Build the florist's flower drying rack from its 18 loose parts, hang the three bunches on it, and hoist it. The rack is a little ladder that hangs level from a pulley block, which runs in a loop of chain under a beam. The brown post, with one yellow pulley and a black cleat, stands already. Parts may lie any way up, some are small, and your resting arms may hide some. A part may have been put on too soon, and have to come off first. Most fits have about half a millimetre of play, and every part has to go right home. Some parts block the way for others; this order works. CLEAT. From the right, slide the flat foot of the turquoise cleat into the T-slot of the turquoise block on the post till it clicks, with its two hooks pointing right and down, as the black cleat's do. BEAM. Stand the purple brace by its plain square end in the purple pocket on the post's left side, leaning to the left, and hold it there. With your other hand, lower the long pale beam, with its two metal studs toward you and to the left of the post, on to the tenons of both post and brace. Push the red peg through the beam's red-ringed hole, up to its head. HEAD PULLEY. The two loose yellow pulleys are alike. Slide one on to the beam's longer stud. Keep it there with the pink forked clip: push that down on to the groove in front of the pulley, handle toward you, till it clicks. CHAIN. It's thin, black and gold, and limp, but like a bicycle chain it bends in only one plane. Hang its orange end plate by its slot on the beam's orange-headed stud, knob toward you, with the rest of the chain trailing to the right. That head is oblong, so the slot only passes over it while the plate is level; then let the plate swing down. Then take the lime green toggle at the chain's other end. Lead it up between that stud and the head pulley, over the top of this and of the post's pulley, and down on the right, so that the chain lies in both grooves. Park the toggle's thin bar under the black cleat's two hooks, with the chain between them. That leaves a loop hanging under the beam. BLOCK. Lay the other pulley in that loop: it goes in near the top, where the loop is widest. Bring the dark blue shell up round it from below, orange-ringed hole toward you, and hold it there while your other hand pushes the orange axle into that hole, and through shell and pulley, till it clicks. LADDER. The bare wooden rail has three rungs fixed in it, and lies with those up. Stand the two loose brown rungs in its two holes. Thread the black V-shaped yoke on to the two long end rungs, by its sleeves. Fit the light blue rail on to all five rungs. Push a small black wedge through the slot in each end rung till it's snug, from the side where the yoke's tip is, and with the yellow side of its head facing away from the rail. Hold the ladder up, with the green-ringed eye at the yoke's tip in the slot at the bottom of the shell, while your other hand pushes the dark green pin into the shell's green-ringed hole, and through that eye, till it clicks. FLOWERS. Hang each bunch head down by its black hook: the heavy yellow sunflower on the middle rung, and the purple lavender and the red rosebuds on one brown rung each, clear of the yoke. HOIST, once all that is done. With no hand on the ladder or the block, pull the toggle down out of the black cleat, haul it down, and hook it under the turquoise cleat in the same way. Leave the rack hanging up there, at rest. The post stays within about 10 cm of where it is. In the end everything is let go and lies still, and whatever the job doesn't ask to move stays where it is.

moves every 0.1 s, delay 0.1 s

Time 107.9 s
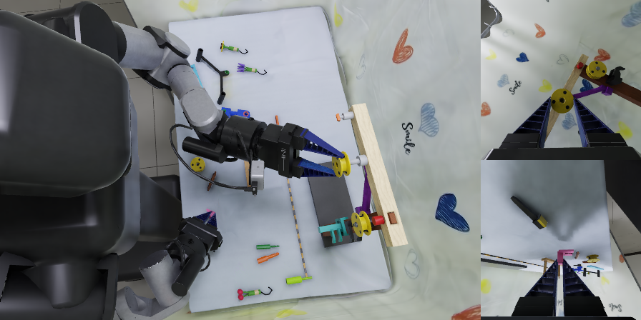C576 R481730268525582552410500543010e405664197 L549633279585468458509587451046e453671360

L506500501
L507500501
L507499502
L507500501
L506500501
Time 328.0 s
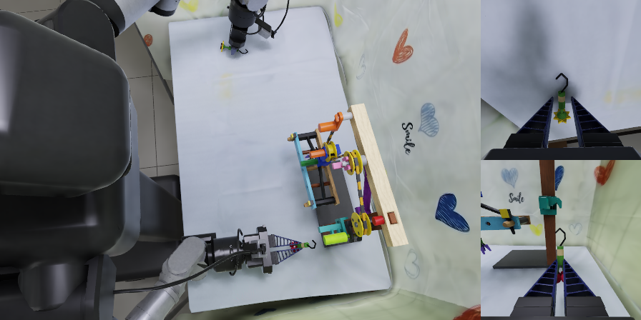C576 R544714245599500513513496401012e438674194 L495740418487599496489495401038e460637389

L500500500500500500462
L500500500500500500462
L500500500500500500478
L500500500500500500488
L500500500500500500488
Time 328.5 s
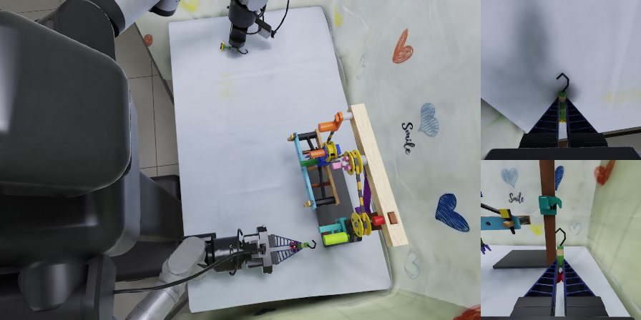C576 R544714245599500513513496401012e438674194 L495740418487599497489495401013e460637390

L500500500500500500488
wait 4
L500492500
L500483500
L504477489499500496490
L509477475498501493490
L510484466497502491490
L511491464497501491490
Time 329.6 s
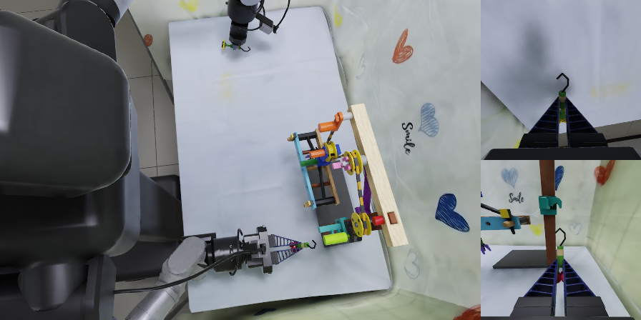C576 R544714245599500513513496401012e438674194 L498731412494600496490495401013e452628396

L509493465497500491490
L506496478498500494490
L504497479499500495490
L509496472499498492490
L509495464498499491490
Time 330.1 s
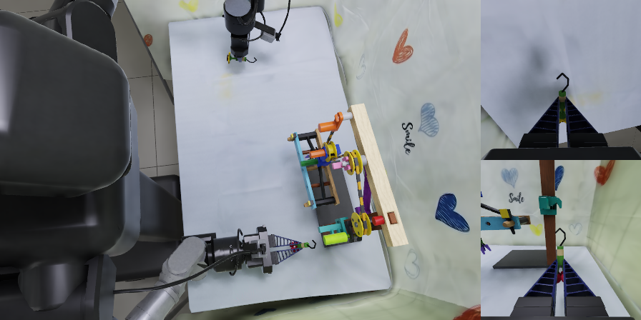C576 R544714245599500513513496401012e438674194 L503728398509599492491493401013e445622400

L504497478499500494490
L504498478500500494490
L508498472500497492490
L508498462498498491490
L503499478499499494490
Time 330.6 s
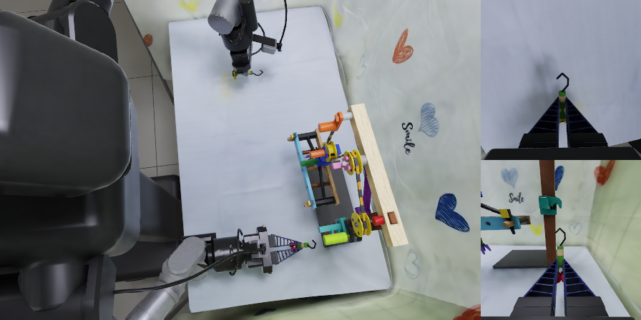C576 R544714245599500513513496401012e438674194 L508726383524597492494493400013e442619401

L502500478500499494490
L506499472500497492490
L507500460498498491490
L504500475499499494490
L503500476500499494490
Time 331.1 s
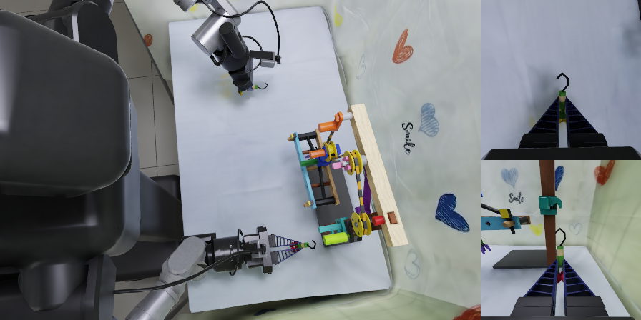C576 R544714245599500513513496401012e438674194 L512726369539592493497494400013e440623401

L508500472501497491490
L507501460499498490490
L503501476499499494490
L503501476499499494490
L510500472501497490490
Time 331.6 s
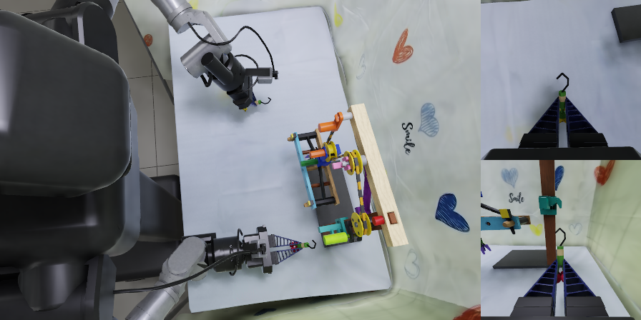C576 R544714245599500513513496401012e438674194 L516726357552585496500495400013e439633398

L508501462500497490490
L504501478500498495490e503519490
L504501477500498494490e504519489
L511499473502498490490
L508502462500499490490
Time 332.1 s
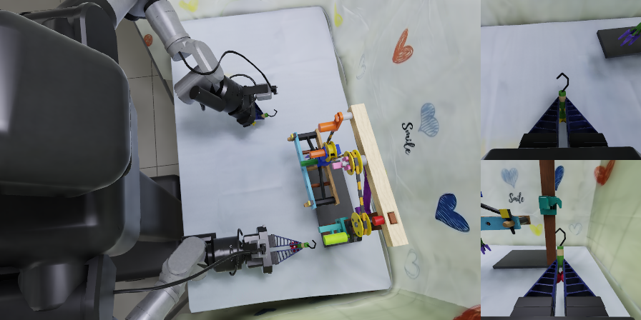C576 R544714245599500513513496401012e438674194 L522725343566575500504497400013e440647392

L504503480500499494490
L504504480500499494490
L512501474502498490490
L510503465501499490490
L505503482501499494490
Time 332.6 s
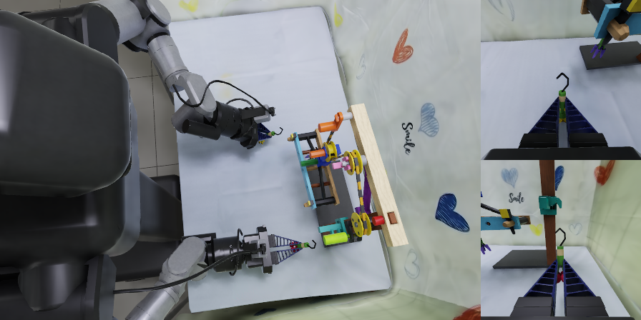C576 R544714245599500513513496401012e438674194 L527725328579562503505498400013e440662380

L507503482501500494490
L515500476501500489490
L515501468501501489490
L516501472502501489490
L519499471501502488490
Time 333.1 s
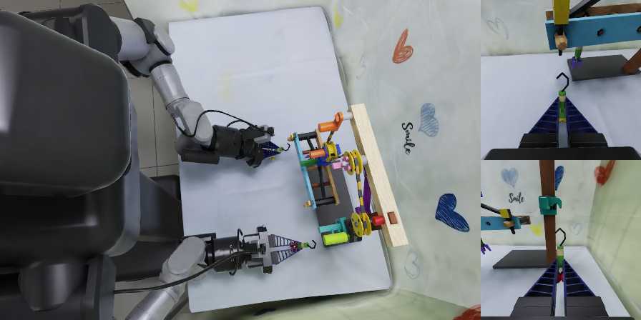C576 R544714245599500513513496401012e438674194 L534724315589546504505499400013e441671366

L518499474501503489490
L519498475501504489490
L522497475500504488490
L520497478500504489490
L517497483501505491490
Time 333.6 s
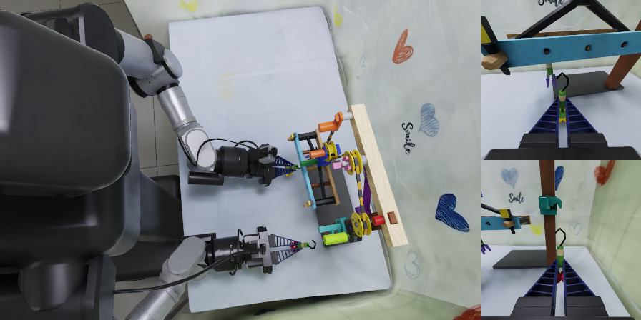C576 R544714245599500513513496401012e438674194 L545721300597524498499498400013e446676354

L515497487501505493490
L513497489500504494490
L511497490500503494490
L508498492500502496490e513497493
L506499494500502497490e511496496
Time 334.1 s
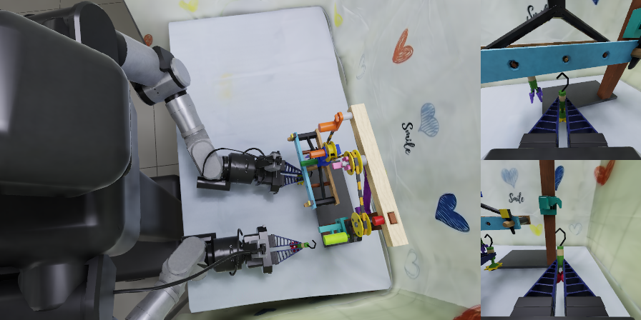C576 R544714245599500513513496401012e438674194 L552719294599512492492498400013e451676348

L505498495500502497490
L505499496500502498490
L505499495500502498490
L504498496500502498490
L503499496500502498490
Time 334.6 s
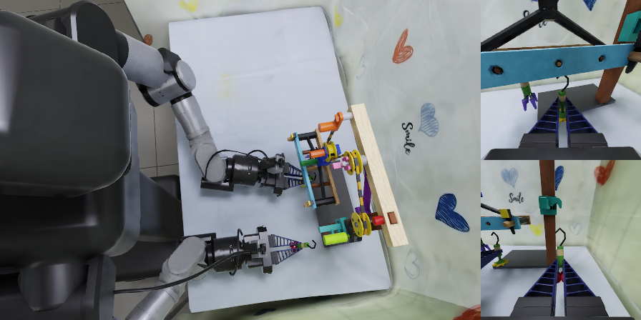C576 R544714245599500513513496401012e438674194 L555718292599507488489498401013e455675346

L504499497
L502500498
hold
hold
hold
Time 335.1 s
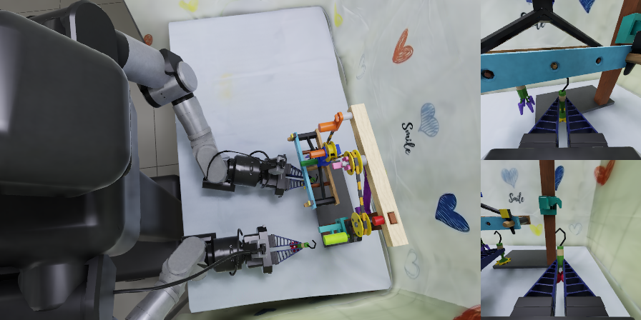C576 R544714245599500513513496401012e438674194 L556718291599505487487498401013e456674345

L498494499
L496487499
L497482500
L499480501
L500480502
L500481503
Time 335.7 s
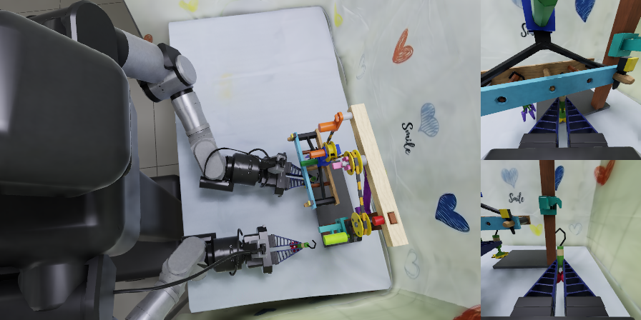C576 R544714245599500513513496401012e438674194 L555711290599506487487499401013e455674349

L499489507
L498497511
L498501511
L498502507
L498503506
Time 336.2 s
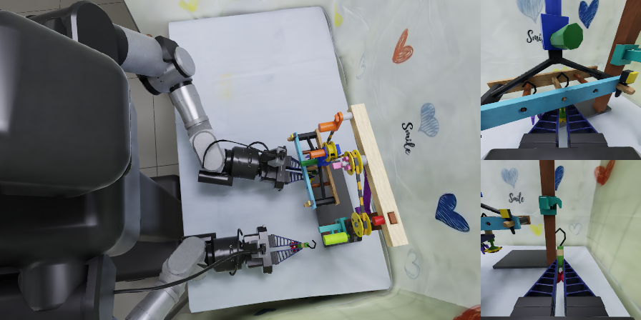C576 R544714245599500513513496401012e438674194 L555706294599506487487498401013e455673354

L499504506e503497504
L499506504e504498501
L500506502
L500505502
L500502500
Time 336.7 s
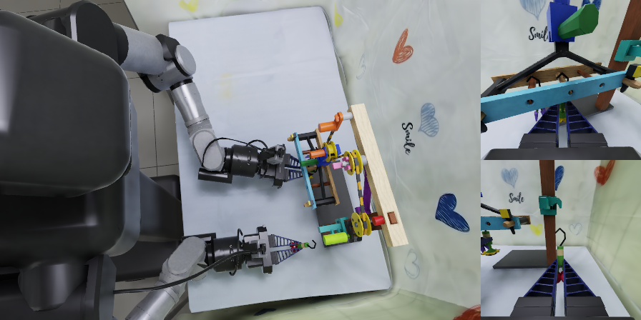C576 R544714245599500513513496401012e438674195 L554709296599506487487498401013e455672355

hold
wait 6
R503503508499499501490 L500500500500500499522
R505506516499498503490 L500500500500500499522
R508509525499497504490 L500501501500500500516
R511510529498497504490
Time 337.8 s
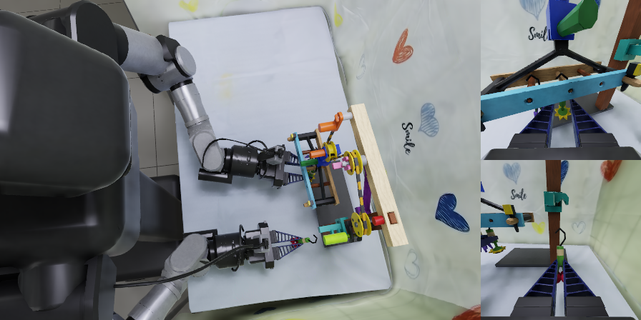C576 R546716250599503515515495401012e440675197 L554709295599505487487498401032e455672355

R512511531498497503490 L491501501
R512511531499497502490 L483501502
R511509532500496500490 L473503506500500501500
R511506532501496499490 L467503510499501502500
R506503519 L478503506
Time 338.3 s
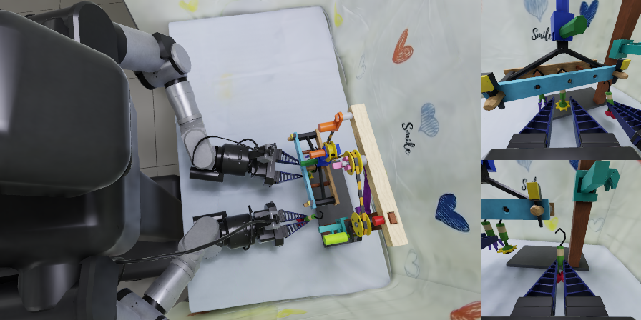C576 R552720265598506521521494402012e447678207 L546709297599506487487498401033e451672359

R504499516500497498490 L483500512498502501500
R505497519501497497490 L479497522497503501500
R506495523501497497490 L475500527497504503500
R503498514 L484500513497503502500
R501499507e509498500 L487497515499503499500
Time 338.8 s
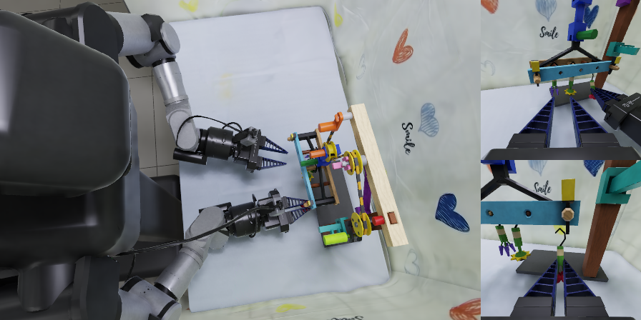C576 R555719275597502525525495403012e452678213 L536709306598508482483493402033e444668371

R501498506501499500490e509498499 L483493523499506496500
R501497507 L482496529500506496500
R500499504500499499490 L488499517500503498500
R500499503 L491497513501504497500
R500499503 L491494514501506495500e502485514
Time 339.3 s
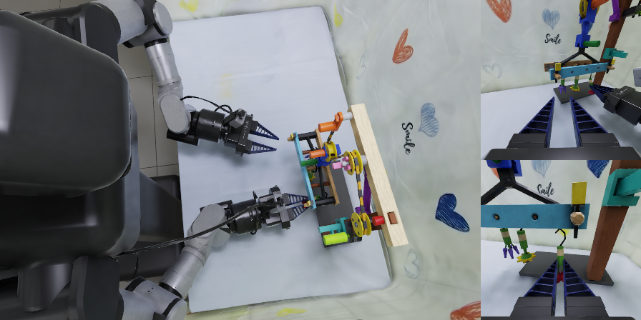C576 R555719277596501527527495404012e455678213 L529706316597502474474493404033e440661381

R500499503 L492497517503505496500
R500499502 L494497512502504497500
Re507498498 L495497510501503497500
R500500502e508498498 L496498508501503497500
R500499503 L497499506501502498500
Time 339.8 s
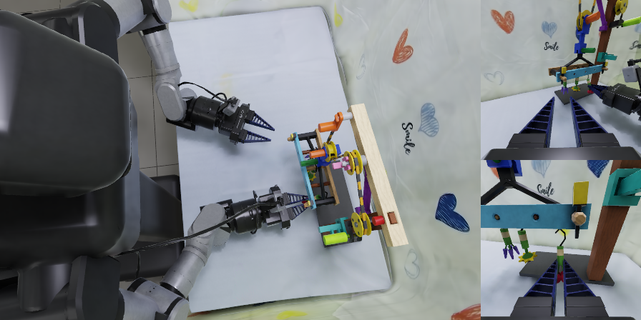C576 R555719277596501526526495404012e456678213 L526704322594497467467496406033e440656386

L498499505501502498500
L498499504501502498500
L498499506502502498500
L497498505501502499500
L498499504501502499500
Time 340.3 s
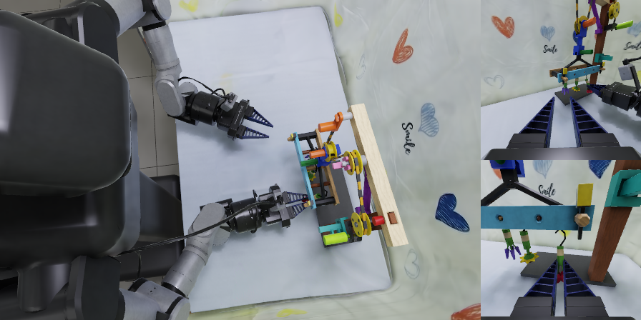C576 R555718278596501527527495404012e457678213 L525703324593494463463499407033e440654387

L498499502
L499500503
Re505498497
Re505498498
hold
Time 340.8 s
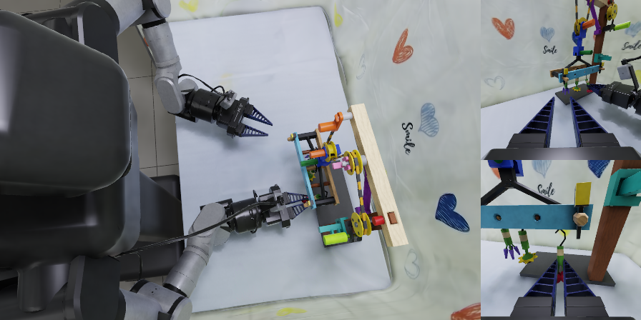C576 R555718278596501527527495404012e458677213 L524703325592494462462500408033e440653388

hold
hold
hold
hold
hold
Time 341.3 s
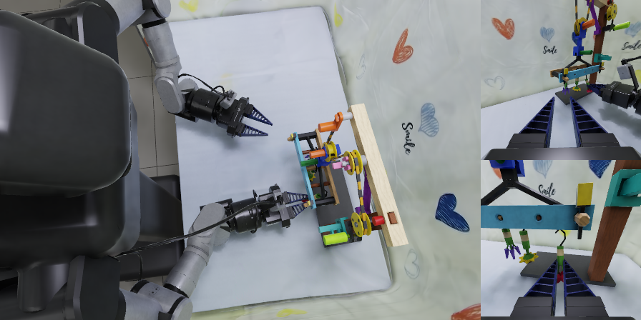C576 R555718278596501527527495404012e458677213 L524703325592493462461500408033e440653388

hold
hold
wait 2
R500493499501499498490
R501486498501499497490
R502481500501500496490
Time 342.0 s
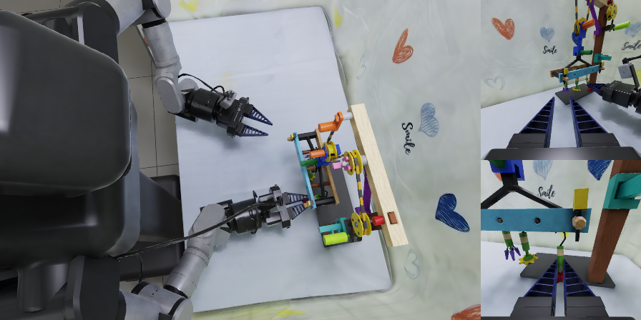C576 R555717278596499528527495404012e459677212 L524703325592493462461500408033e440653388

R502480501501500495490
R501482502501500495490
R501485504501500496490
R500491509
R499496512
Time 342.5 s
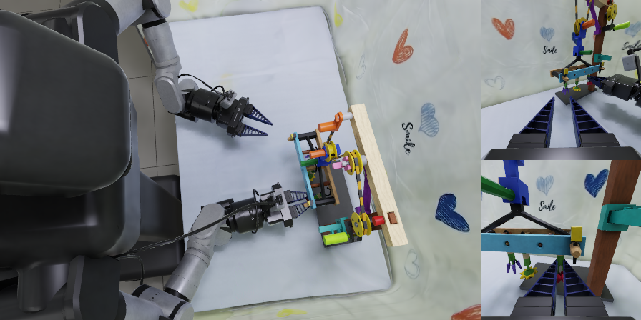C576 R556709278596492527527495404012e459677211 L524703325592493462461500408033e440653388

R498499511
R498502507
R499503505
R499503504e506499503
R499503504e507498502
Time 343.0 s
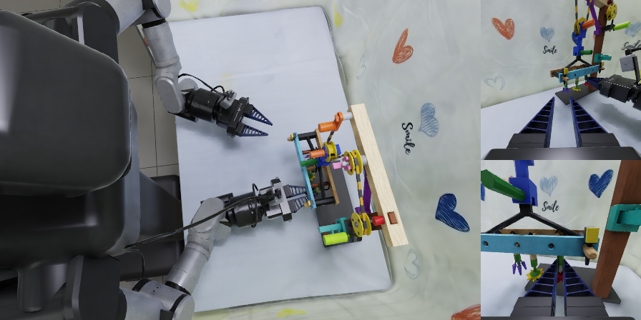C576 R556709282596492527527495404012e460677214 L524703325592494462461500408033e440653388

R500504503
R500505501
R499503501
hold
hold
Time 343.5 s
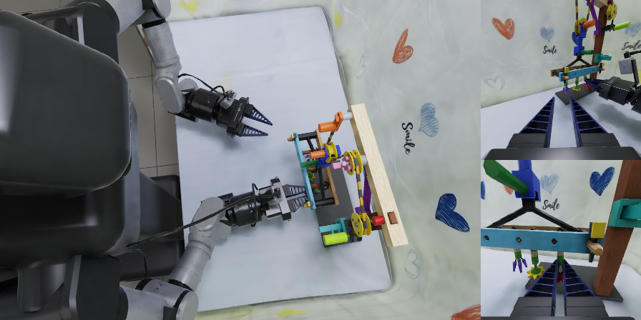C576 R556711283596492527527495404012e461677215 L524703325592494462461500408033e440653388

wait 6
R500500501500500500522
R500500501500500500522
R500500500500500500516
hold
hold
